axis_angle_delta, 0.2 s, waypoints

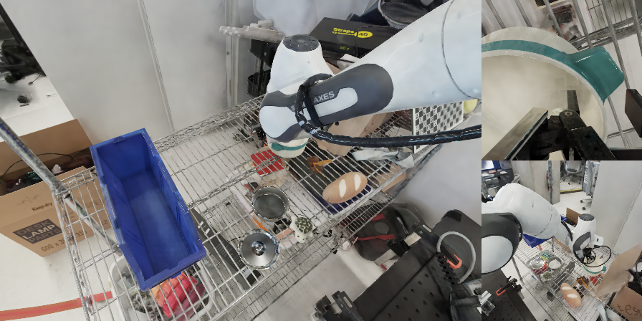R 785 -1 31, 19 -5 -98, 30 95 1, 45. Camera 369 369 583, 54 -35 -76, -52 -85 2

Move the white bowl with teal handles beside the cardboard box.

position: -0.1 -0.3 4.9; rotation: -0.88 -0.47 -0.02 0.9; gripper: 4.6
